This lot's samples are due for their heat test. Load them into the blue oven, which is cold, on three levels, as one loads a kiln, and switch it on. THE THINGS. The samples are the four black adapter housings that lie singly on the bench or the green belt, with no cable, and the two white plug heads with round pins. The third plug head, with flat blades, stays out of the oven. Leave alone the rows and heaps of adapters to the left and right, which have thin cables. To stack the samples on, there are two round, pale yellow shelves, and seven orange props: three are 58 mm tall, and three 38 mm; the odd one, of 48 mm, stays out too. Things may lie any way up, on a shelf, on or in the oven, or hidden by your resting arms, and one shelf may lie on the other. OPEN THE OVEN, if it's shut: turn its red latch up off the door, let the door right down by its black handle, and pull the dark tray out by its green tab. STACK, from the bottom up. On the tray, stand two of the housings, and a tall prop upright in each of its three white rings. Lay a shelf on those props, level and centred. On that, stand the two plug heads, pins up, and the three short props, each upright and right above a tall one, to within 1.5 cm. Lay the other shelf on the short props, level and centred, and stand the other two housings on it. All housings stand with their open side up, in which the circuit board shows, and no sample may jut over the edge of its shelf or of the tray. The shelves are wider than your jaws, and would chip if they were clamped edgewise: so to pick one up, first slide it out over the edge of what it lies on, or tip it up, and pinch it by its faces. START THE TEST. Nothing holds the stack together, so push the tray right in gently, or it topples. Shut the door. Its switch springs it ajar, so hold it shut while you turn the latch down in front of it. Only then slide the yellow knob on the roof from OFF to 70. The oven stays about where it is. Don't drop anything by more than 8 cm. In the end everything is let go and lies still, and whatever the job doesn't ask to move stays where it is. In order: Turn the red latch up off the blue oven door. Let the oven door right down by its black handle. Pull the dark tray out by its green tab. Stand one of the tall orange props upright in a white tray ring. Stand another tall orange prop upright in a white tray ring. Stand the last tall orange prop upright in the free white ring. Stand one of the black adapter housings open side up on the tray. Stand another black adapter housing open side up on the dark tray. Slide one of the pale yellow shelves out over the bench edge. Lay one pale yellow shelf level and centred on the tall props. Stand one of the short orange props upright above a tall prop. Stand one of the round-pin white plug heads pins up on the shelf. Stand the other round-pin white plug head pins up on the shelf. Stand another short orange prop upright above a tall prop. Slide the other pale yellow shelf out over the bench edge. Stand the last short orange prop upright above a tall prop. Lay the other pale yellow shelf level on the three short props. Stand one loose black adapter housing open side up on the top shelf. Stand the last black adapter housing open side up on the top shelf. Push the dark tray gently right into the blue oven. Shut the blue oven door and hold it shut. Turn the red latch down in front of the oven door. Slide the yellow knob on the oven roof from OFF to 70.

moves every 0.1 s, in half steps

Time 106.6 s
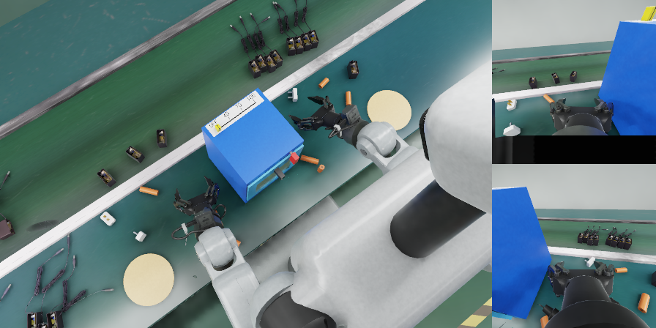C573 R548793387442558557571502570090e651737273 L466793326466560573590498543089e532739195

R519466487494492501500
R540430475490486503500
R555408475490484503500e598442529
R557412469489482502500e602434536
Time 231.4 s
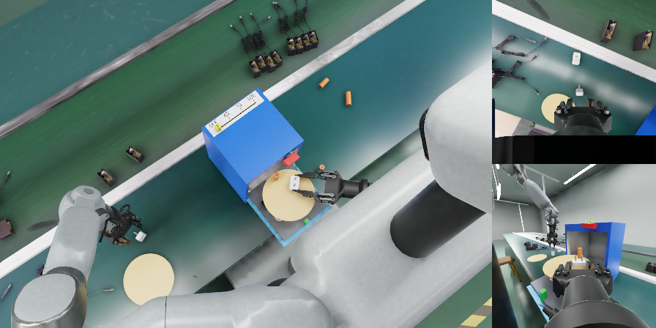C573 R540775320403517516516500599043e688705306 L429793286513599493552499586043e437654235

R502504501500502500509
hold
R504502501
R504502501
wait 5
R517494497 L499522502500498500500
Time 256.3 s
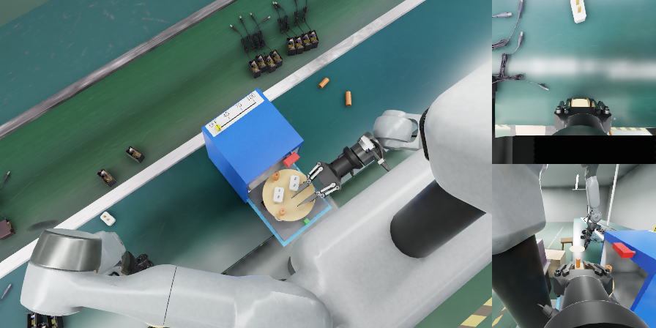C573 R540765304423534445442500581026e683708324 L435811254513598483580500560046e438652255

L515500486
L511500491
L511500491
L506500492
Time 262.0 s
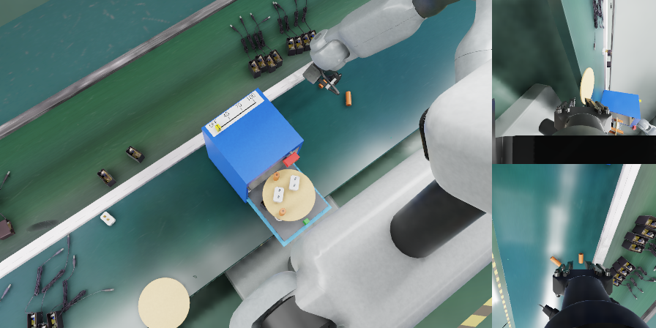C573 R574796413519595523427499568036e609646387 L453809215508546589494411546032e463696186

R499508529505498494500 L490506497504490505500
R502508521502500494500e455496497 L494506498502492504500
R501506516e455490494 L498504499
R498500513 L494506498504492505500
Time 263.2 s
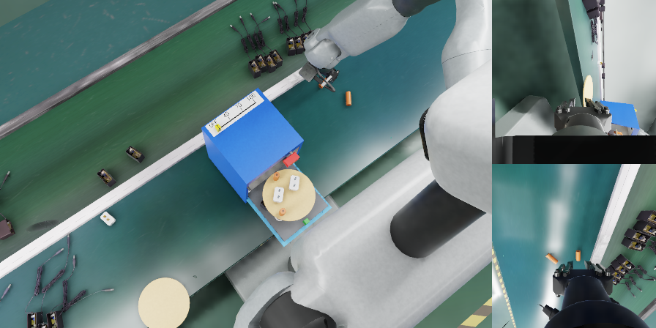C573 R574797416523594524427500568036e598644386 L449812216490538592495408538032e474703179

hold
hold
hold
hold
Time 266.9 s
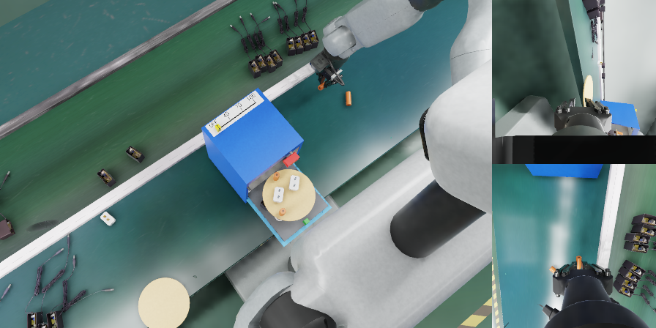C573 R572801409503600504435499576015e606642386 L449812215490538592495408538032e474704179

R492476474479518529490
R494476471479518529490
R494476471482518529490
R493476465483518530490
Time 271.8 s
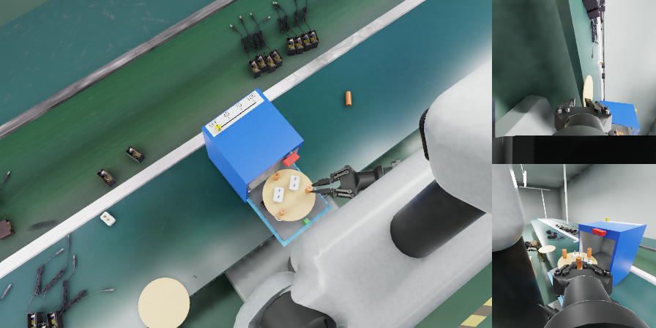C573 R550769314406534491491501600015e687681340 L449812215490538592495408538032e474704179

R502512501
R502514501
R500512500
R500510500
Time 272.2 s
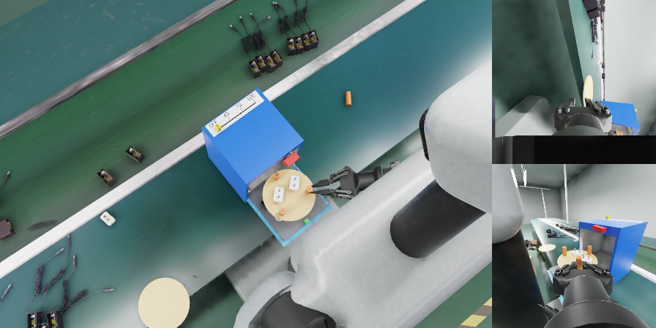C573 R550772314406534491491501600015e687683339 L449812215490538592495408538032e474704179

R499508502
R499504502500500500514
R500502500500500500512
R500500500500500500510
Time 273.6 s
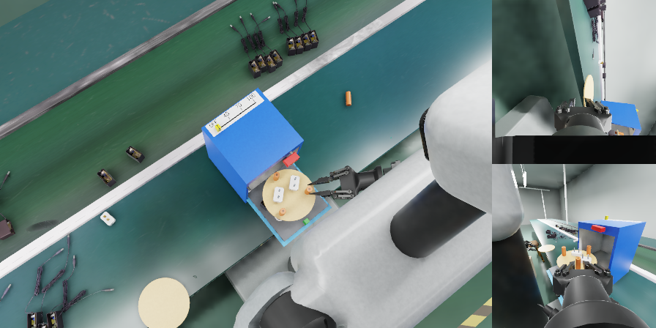C573 R550772314406533492491500600026e687683339 L450813216490539592495408539032e474703179

R549504501 L494496563
R559506503500496497500 L494494567
R563514491498486499500 L496476544501502498492e487466491
R562518483499480502500 L498458520501502498492e488452486
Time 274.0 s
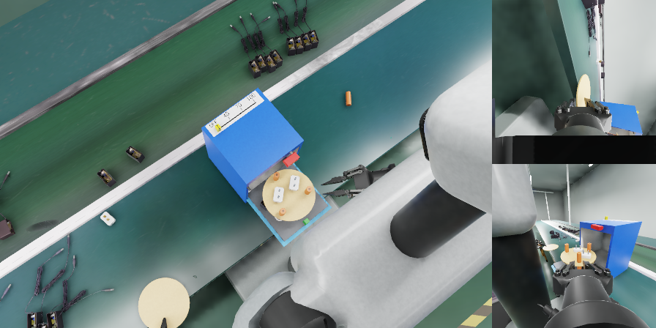C573 R561771314406531486486501599026e685675346 L449810227491539592495408539028e469697180

R547530472500474503484 L497448508500500500484
R532534466499472504484 L501450513502500501488
R512522484499484504489 L503466512501500498492
R501518491499488504487 L503478510501500498492
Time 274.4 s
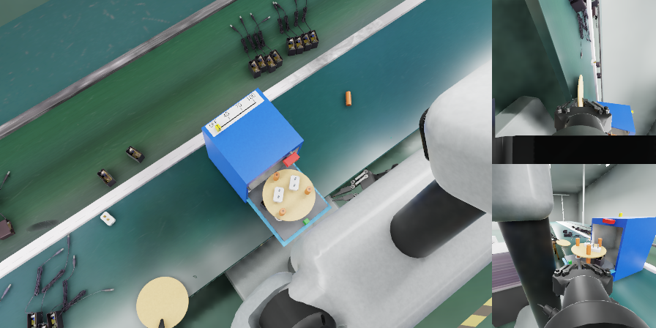C573 R567777307409529470470502595008e685677344 L448802228491539592495408539014e465688179

R500516483499484504490 L500482510501500498494
R501518488501486506495 L499482509
R499514492499490504500 L497484508e499484494
R499510494500494503500 L498490506e503488492
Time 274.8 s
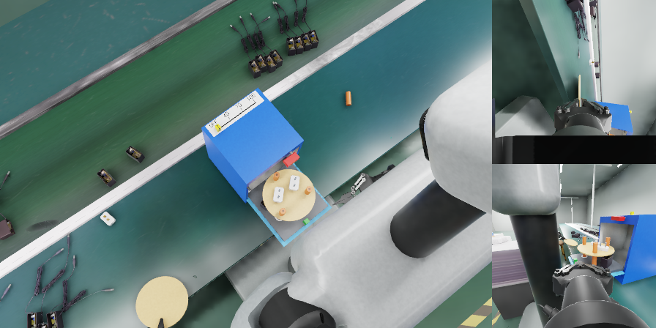C573 R568779304411526462461501592000e686682341 L448800229491539592495408539009e464685179

R497508493500494503500e506520477 L499494504502500501490
R500510490499490502500e506524475 L502496504500500500490
R497510493499492502500 L502498501
R497512493500492503500
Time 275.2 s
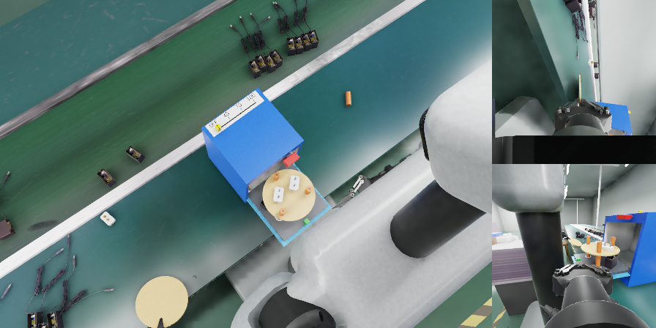C573 R568781302414524455454501589000e687686338 L448799230490538592495408538004e464684179

R497508498500494503500
R496502502
hold
hold
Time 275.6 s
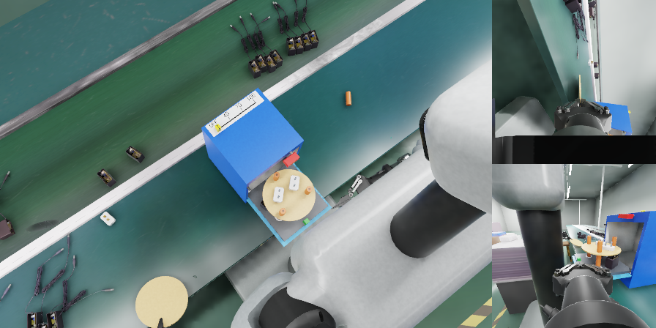C573 R567782302414524454453500588000e687688337 L448799230490538592495408538004e464684179

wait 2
L502482501
L503464502501502498496
L521456525510514497496
L540460544516522494496
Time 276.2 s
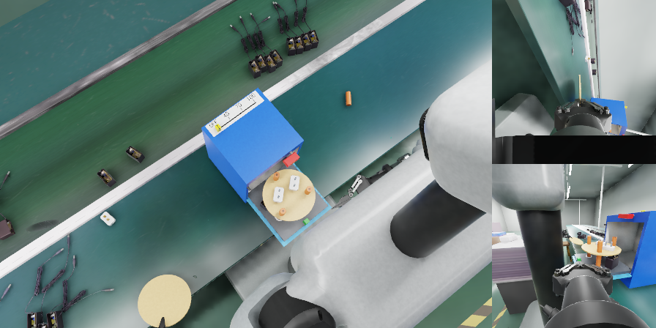C573 R567782302414524454453500588000e687688337 L452793232498537593496407537004e461680180

L527472534512514497496
L526476536512516497496
L541472546516526494496
L521478535512516497496
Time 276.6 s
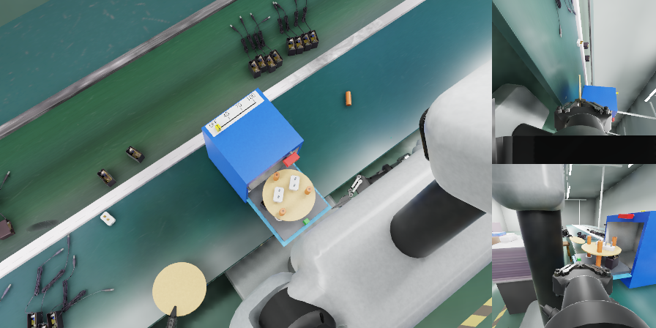C573 R567782302414524454453500588000e687688337 L460789239513529595497404529004e461681181

L523478534511516498496e510506493
L541472542515524496496e510508493
L524474539514516498496
L526474539511518498496
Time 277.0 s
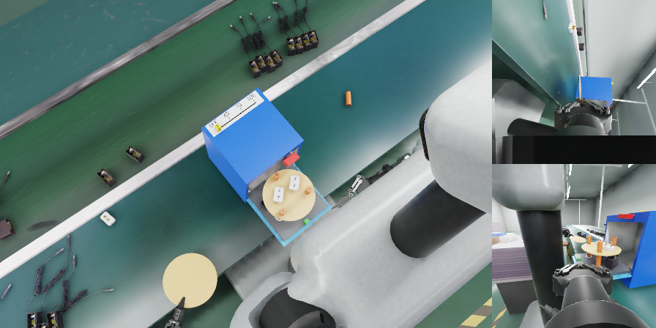C573 R567782302414524454453500588000e687688337 L467786245527523593500403524004e462682181

L541468542512524497496
L529470538512518497496
L529470538512518497496
L543466543512526497496
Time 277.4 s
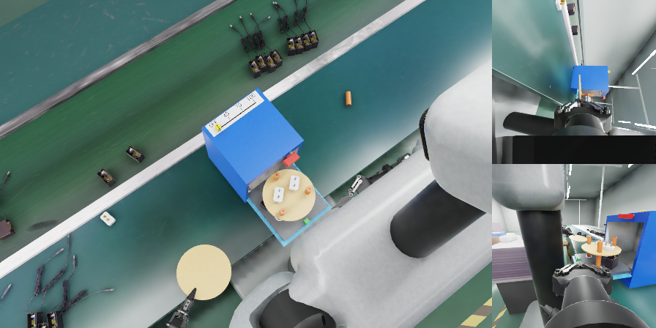C573 R567782302414524454453500588000e687688337 L476781251543517589501402518004e461683182

L531470539511518495496
L532462541511520495496e503504500
L551452546514530495496e500504500
L551446556515528496496
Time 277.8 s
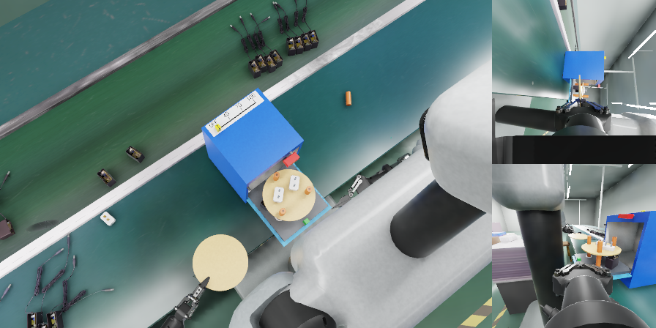C573 R567782302414524454453500588000e687688337 L485775258560510580501401512004e460683182

L549450552514524495496
L544458542511520495496
L544460542510518497496
L551462542508518496496
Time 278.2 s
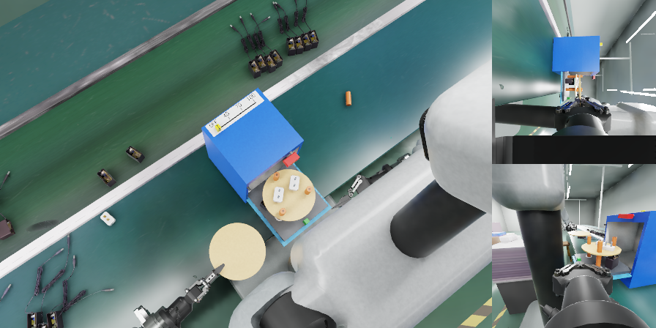C573 R567782302414524454453500588000e687688337 L495768266571505570501400507004e459684184

L554458544511518495496
L556460545510514497496
L559464545508510496496
L558462542506510495496
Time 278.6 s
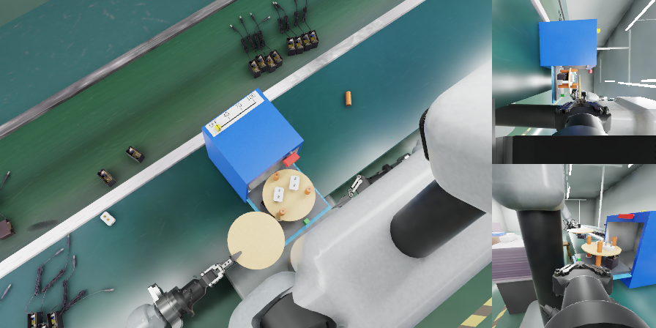C573 R567782302414524454453500588000e687688337 L507763273578502562500400503004e459686184

L561466542505506496496
L563468543505502496496
L565468540504500495496
L562472544e500514507
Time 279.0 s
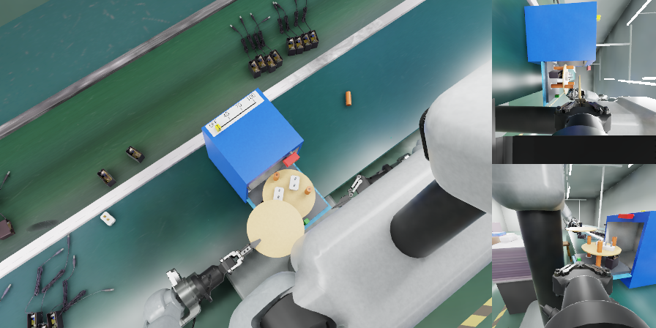C573 R567782302414524454453500588000e687688337 L519760281579502561500400503004e460688184

L557474551e501522508
L556474553
L543480560
L526486566
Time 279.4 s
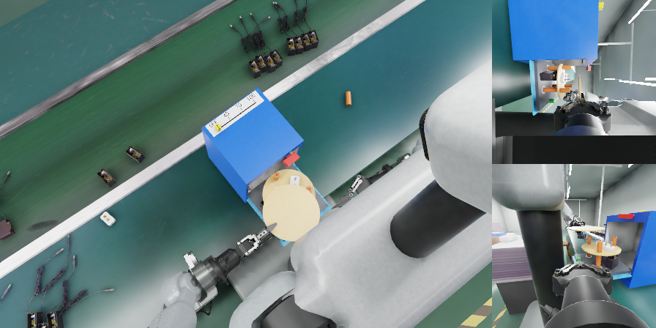C573 R567782302414524454453500588000e687688337 L528758291579502561500400503004e462694186

L514488567
L509488546e492526524
L503496537e487520528
L501508530
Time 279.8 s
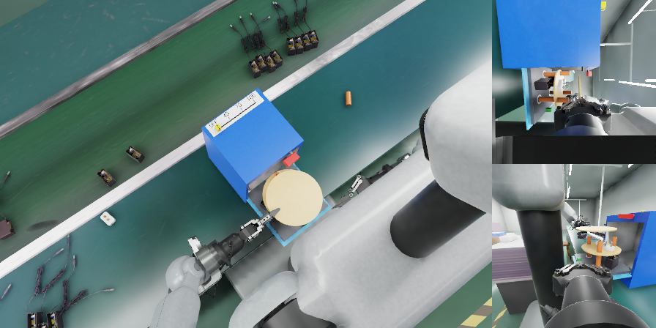C573 R567782302414524454453500588000e687688337 L530758300579501561500400502004e462700189

L496508529
L497506525
L499504519e486508522
L498504513e482500524
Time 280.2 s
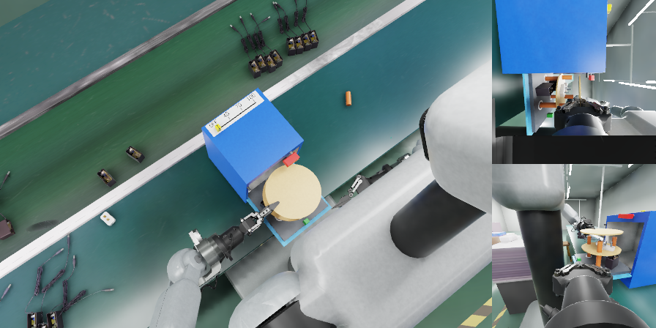C573 R567782302414524454453500588000e687688337 L530761304579500561499400502004e462704193

L497506508
L497508508
L500506510
L500504510e489504519
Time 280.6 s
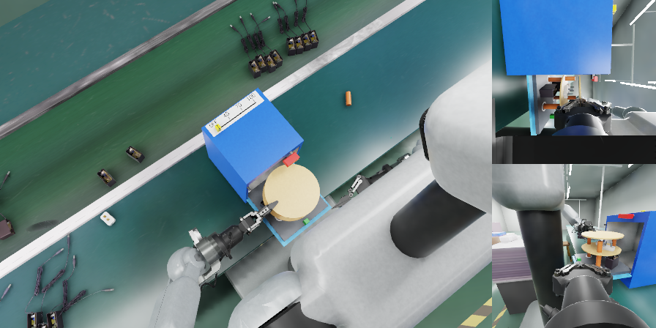C573 R567782302414524454453500588000e687688337 L530763305579501561500400502004e461705195

L498500506e487498518
L498496503
L496494502
L498492503
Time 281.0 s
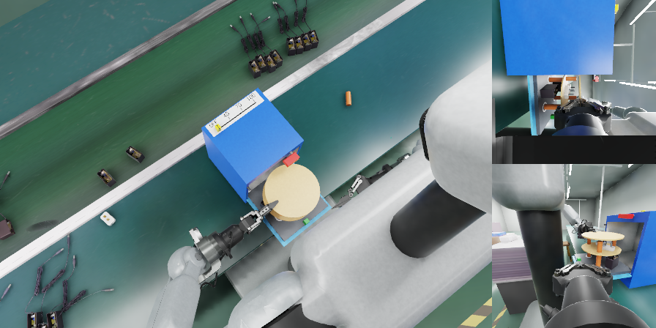C573 R567782302414524454453500588000e687688337 L530764306579501561499400502004e459705196

L498492503
L498492503
L499494502
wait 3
L499506502
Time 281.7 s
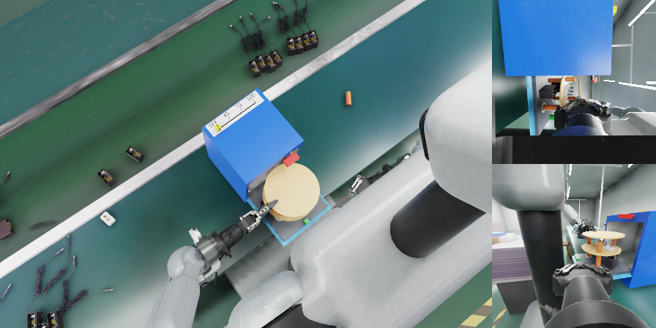C573 R567782302414524454453500588000e687688337 L529763306579500561499400501004e459705196

L500512500
L500516500
L500512500
L500510500e488498516
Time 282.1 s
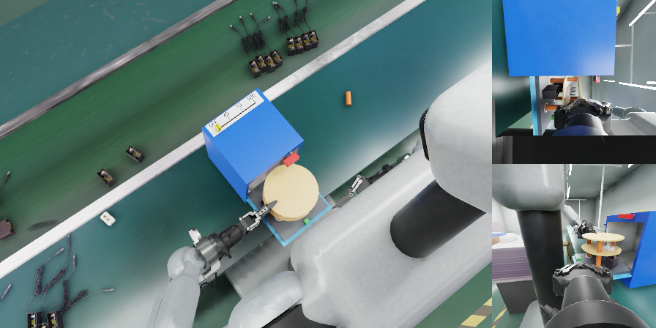C573 R567782302414524454453500588000e687688337 L529765306579499561498400501004e460706197

L500512500e486498519
L500510497500502500514
L498506499500500500511
L500504500500500500509
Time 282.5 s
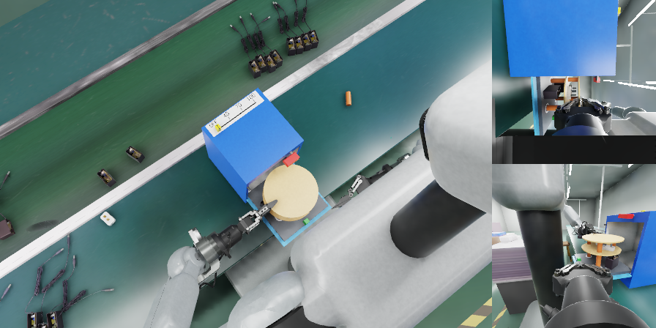C573 R567782302414524454453500588000e687688337 L529766306579499561498400501013e458706199

L503504500
L503504500
L503506500
L501504498
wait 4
L484502488
L469502475
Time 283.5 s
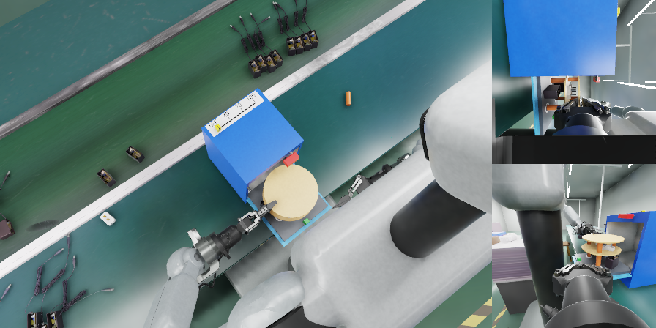C573 R567782302414524454453500588000e687688337 L527766305579498561498400500014e458705199

L450504464
L443502456
L459504471
L455510487507504510500
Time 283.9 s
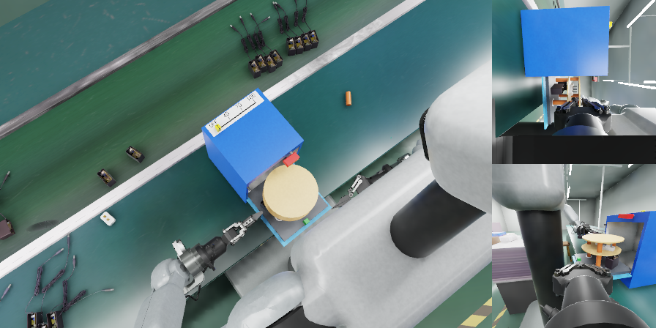C573 R567782302414524454453500588000e687688337 L519767298579499561499400501014e456700197

L443510493516510519500e483492520
L423516511520510527500e480492528
L424518519521510530500
L450510518513504519500
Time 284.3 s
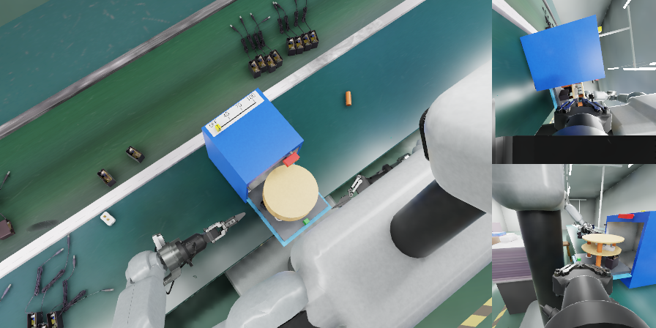C573 R567782302414524454453500588000e687688337 L506770298584506554516402487014e453699202

L454508523509504519509
L443512528511506525509
L443508531511504523506
L447508529509504521514
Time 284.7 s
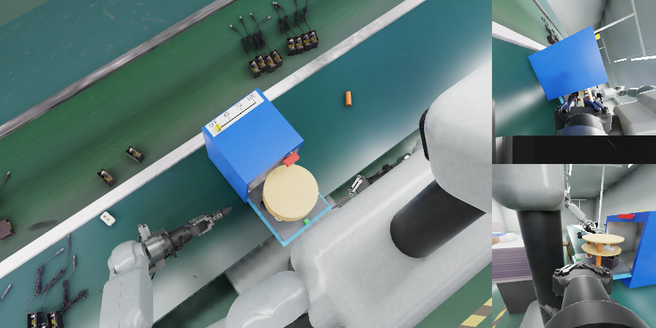C573 R567782302414524454453500588000e687688337 L496773302584516551530407481024e451699205

L442514530510506524513
L439510533508504523509
L439512533508504523514
L437514533507506525512
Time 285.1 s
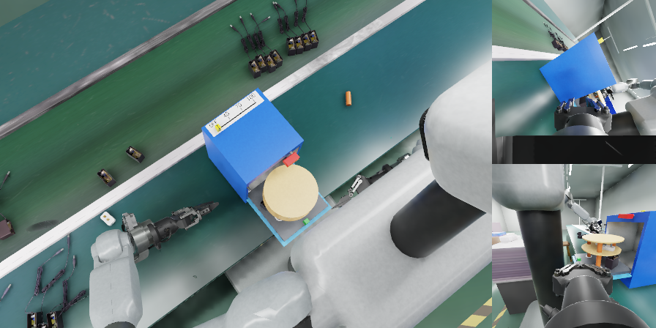C573 R567782302414524454453500588000e687688337 L487777306583527549542413476038e450700208

L437512536508504523509e484494533
L436512538508504523515e484494533
L437518533506504526513
L441514534505504524508
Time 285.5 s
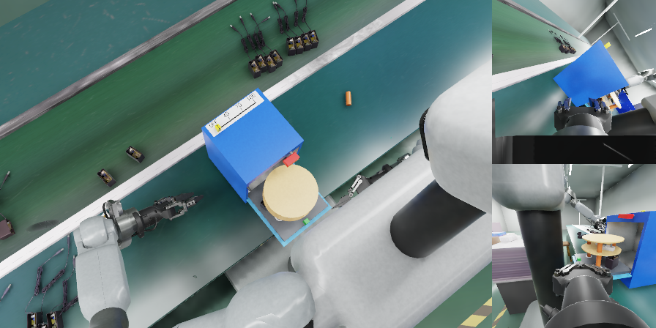C573 R567782302414524454453500588000e687688337 L472781314578541547558424470057e447700215

L438514534507504525512
L437514536508506526510
L439514533505506524507
L441514534506504522500
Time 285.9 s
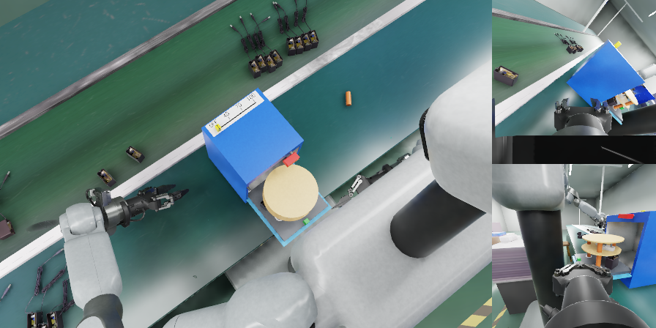C573 R567782302414524454453500588000e687688337 L462784319573551546568435465067e446700221

L438516534510504524500
L441516531507504525500
L442514532508504523500
L438514534510506524500
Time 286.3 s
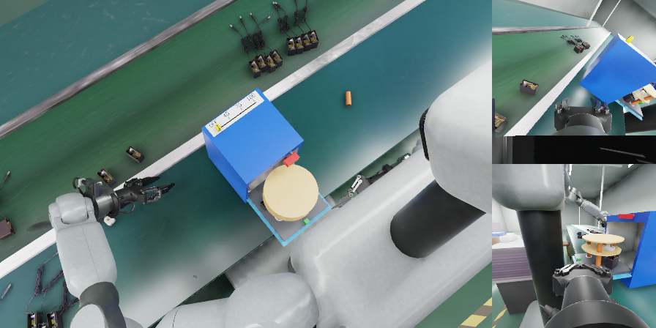C573 R567782302414524454453500588000e687688337 L448789326564562546577452458067e445701228

L439514533508504523500
L438514534508504523500
L437518533508506523500
L441514534508504523500
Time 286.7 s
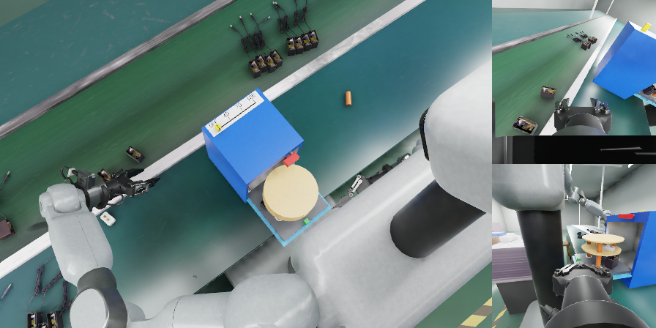C573 R567782302414524454453500588000e687688337 L436793332554569548582468453067e444701235

L438514534510502524500
L439516533511504523500
L446514530508504520500
L464508519505502514500
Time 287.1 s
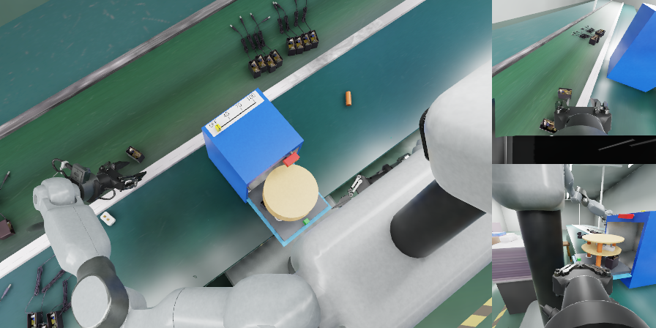C573 R567782302414524454453500588000e687688337 L424796338544574551585484450067e444702241

L471504516505502511500
L471508516505502511500
L472506519506502509500
L478504514504502508500
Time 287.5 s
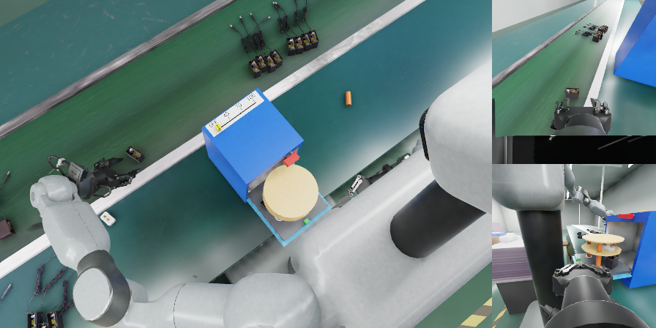C573 R567782302414524454453500588000e687688337 L419798340540575552585491448067e445702244

L480504510504500508500
L485502511503502507500
L489502509502502504500
L489500512504502505500
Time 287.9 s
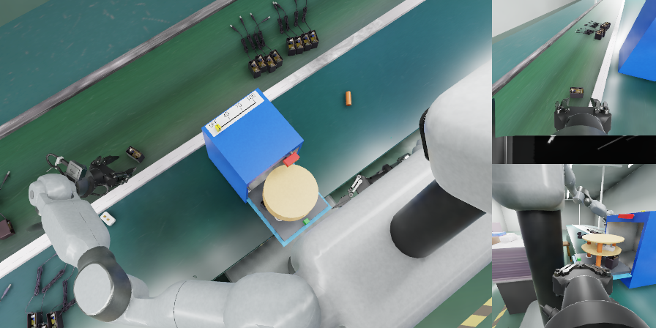C573 R567782302414524454453500588000e687688337 L416799342537576553585496447067e445702246

L487502508504500505500
L491500509502500504500
L495498506
L499498504
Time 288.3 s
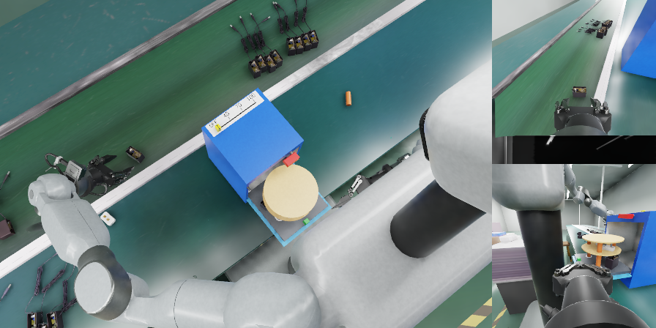C573 R567782302414524454453500588000e687688337 L414799343535577554585498448067e445702247

L500498503
L502498504
L502498504
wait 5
L509514514
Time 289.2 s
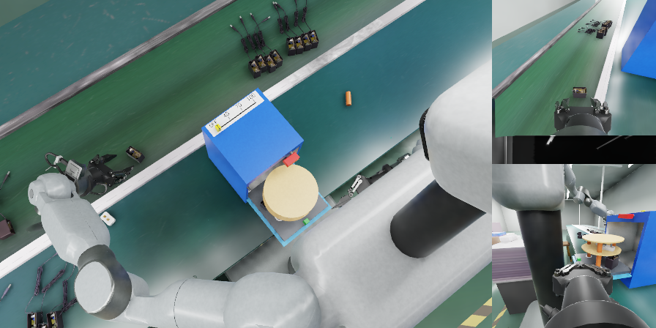C573 R567782302414524454453500588000e687688337 L414799344535576554585498447067e445703247

L517524527
L518522523
L512520514
L506520512
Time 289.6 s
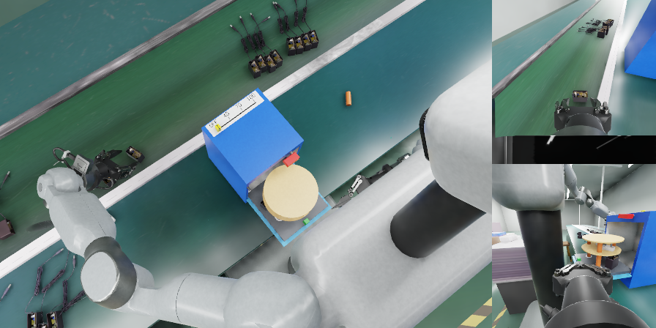C573 R567782302414524454453500588000e687688337 L417802348535576554585499447067e446704251

L511518515
L509516511
L504512505
L505510504
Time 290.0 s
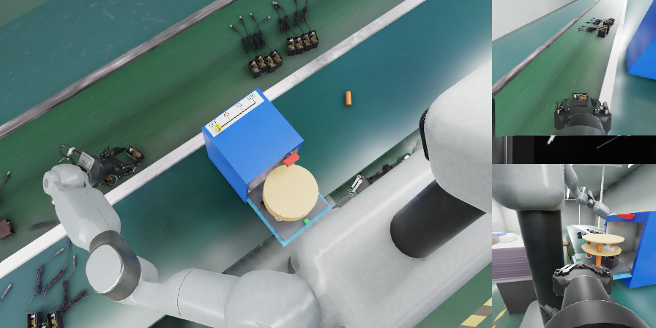C573 R567782302414524454453500588000e687688337 L419805351535576554585499447067e448706255

L505510506
L505512506
L507512507
L503508502500502500470
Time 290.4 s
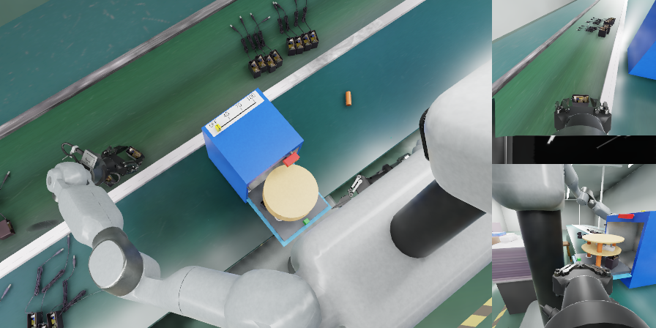C573 R567782302414524454453500588000e687688337 L420807353535576554585499447063e449707257

L501506498500502500470
L498504496500500500478
L497500498500498500489
L497500498500498500489
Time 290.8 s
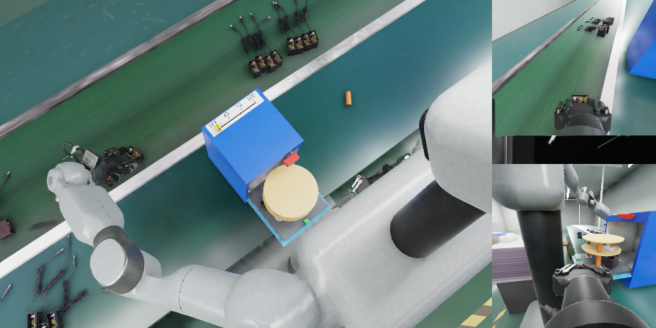C573 R567782302414524454453500588000e687688337 L420807353536576554584499446049e449707257

L500500497500500500489
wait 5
L500482500
L500464500
L511436495496502499490
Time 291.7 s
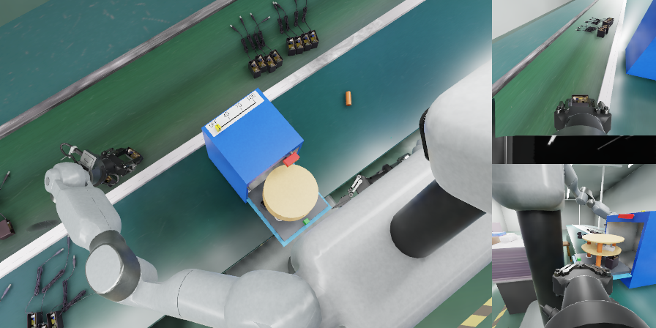C573 R567782302414524454453500588000e687688337 L420803351535577553585498447049e447705253

L525414496493504500490
L547426489492508501490
L566454481489510502490
L573472474486510499490
